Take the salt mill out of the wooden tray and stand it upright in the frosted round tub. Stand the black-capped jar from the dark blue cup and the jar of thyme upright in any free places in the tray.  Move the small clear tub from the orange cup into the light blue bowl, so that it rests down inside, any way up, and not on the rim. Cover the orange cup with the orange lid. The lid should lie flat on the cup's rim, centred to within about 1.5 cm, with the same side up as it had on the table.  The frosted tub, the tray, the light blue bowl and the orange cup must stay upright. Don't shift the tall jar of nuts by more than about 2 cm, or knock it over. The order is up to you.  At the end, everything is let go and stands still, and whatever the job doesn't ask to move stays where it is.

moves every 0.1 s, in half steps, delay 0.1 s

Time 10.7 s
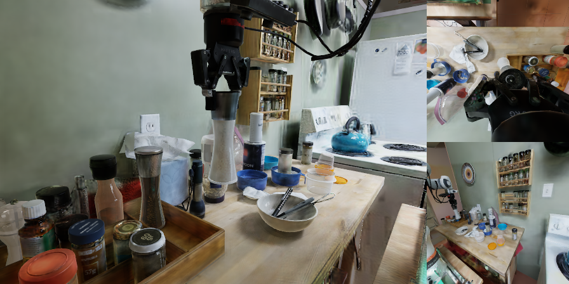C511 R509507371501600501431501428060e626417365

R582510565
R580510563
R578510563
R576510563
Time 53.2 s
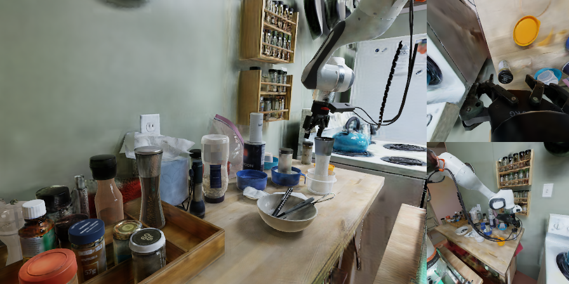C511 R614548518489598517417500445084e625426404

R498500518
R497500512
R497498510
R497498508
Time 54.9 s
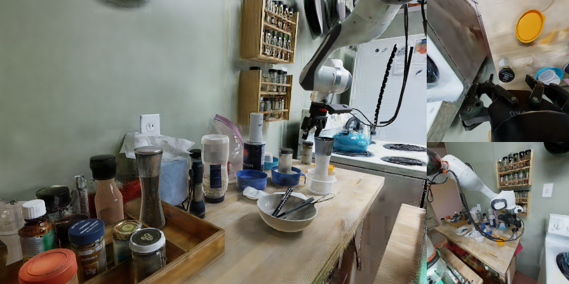C511 R612551519488598516418499443084e624429407

R498554522
R498544522
R500526520
R501512516
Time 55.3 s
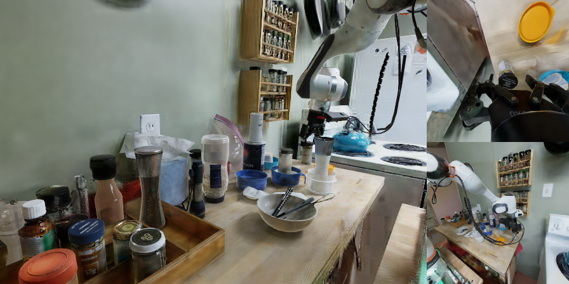C511 R612559521488598515418499443084e621432411

R501502514
R503498512
R503498510
R503498508
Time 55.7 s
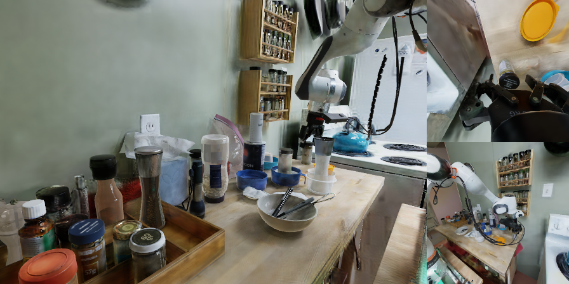C511 R612559522488598515418499443084e621433412

R503500506504500500460
R500500502502500500460
R500502500502500500460
R502502498500500500460
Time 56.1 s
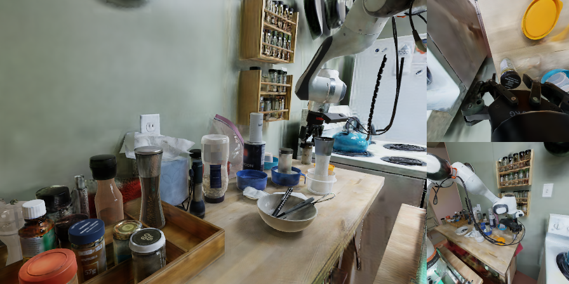C511 R612559523489598517418500443059e621433412

R502502496500500500460
R502500496500500500460
R502500496500500500460
R502500496500500500460
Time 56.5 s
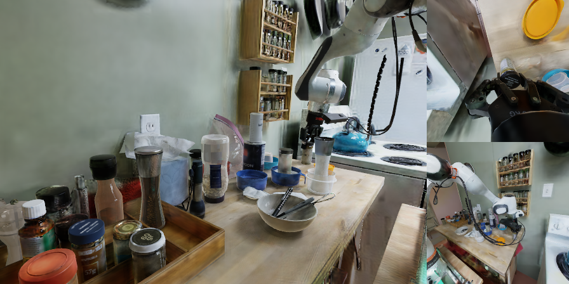C511 R612559523489598517418500443050e621433412

R502500496500500500460
R502500496
R502500496
R502500496
R502500496
R502486496
R502470496
R502444496
R500418496
R501384494
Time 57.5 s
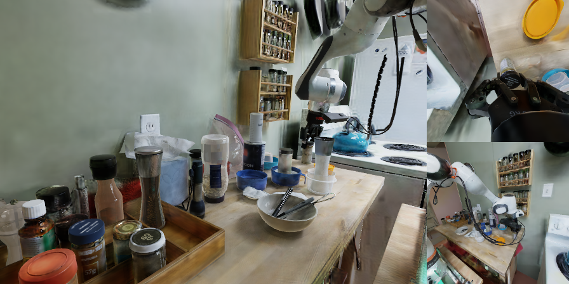C511 R612555524488598518418501442050e623431410

R499360492
R497338486
R493326485
R479328466
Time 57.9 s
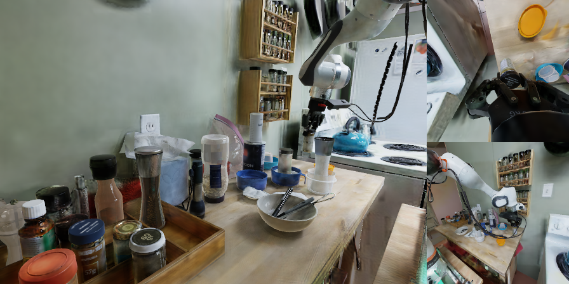C511 R612538523488598518419501441050e627426403

R467336447
R457374428
R452412416496502498490
R456444412
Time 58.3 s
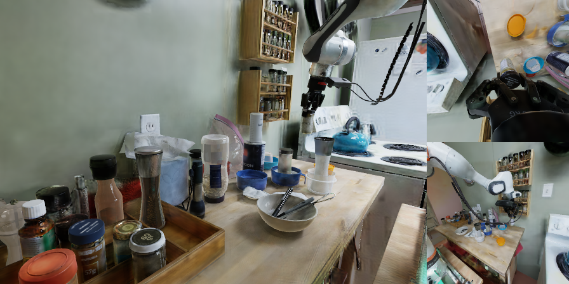C511 R604518515487597518420500440050e634420392

R457472408
R457484406496502496490
R455488406
R453490408500502498490
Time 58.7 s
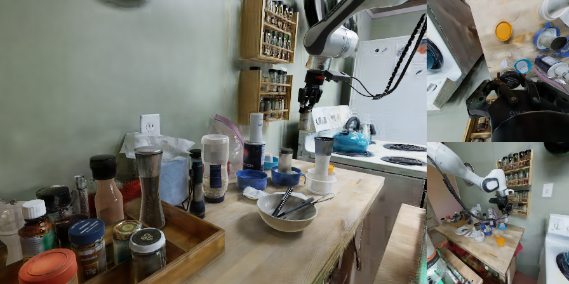C511 R598517504487598516421500439050e639417385

R454490410
R456490414502502500490
R456490414
R454490414
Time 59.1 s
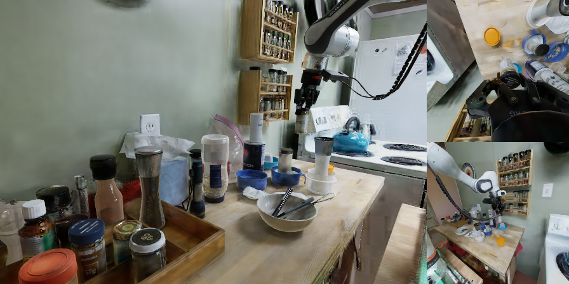C511 R590518492487598515422499438050e643416379

R456490418504502500490
R454490418
R454492418
R456492420502504500490
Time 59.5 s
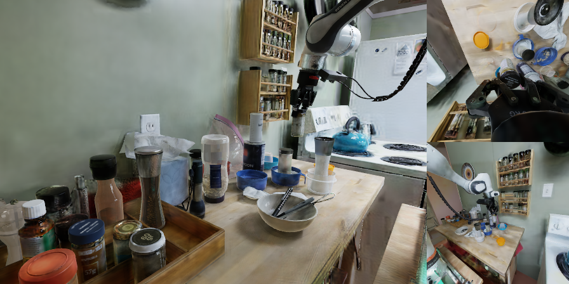C511 R581519478487598515423499436050e647415373

R454492420502502500490
R454492420
R455490424
R455492422504504500490
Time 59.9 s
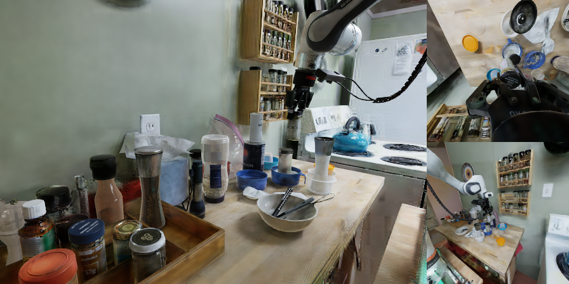C511 R574520467486598514424499435050e649415369

R455492422
R455492426504504500490
R455492424504502500490
R453490424
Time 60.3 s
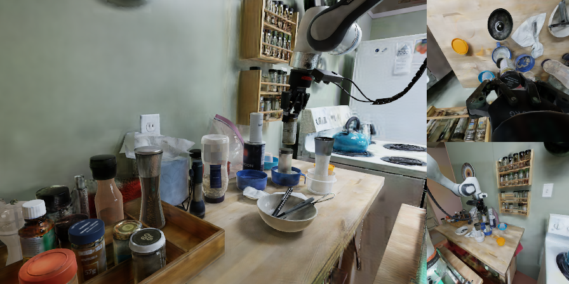C511 R565522453486598514425499433050e651415365

R455490428
R453492426504504500490
R453492426
R453492428504504500490
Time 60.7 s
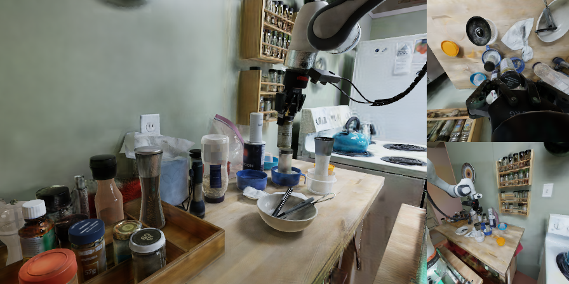C511 R557523442486598514426499432050e651415363

R451492428504502500490
R449492426
R449492428
R447492427502504502490
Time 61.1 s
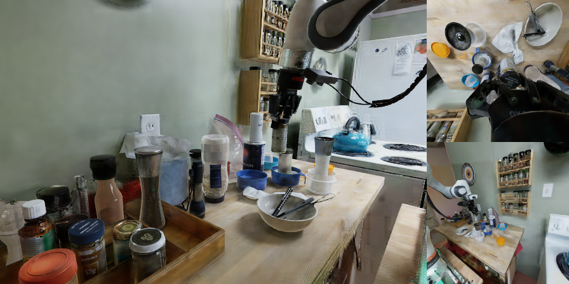C511 R550524431487598514428500431050e651415362

R447492427
R445494429
R441496427502504502490
R437498427
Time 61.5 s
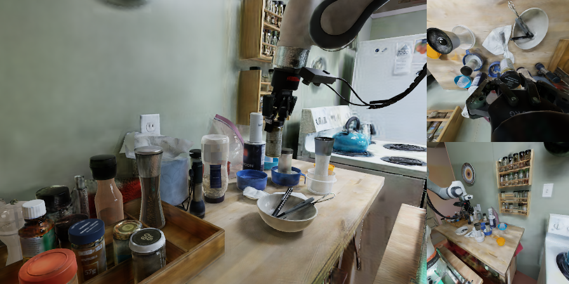C511 R543524420486598515429501430050e650415361

R435500430
R429502432500504500490
R424502433
R420500437498504500490
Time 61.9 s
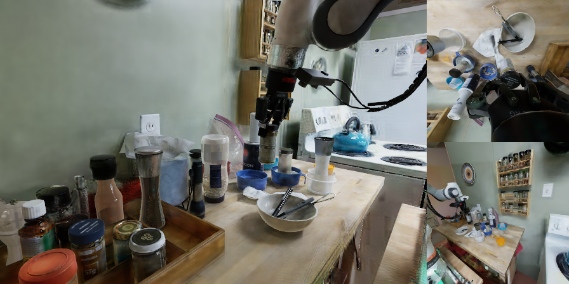C511 R536526408486598515430501429050e647415360

R416502437
R412502438498504500490
R412502442
R408504442500502500490
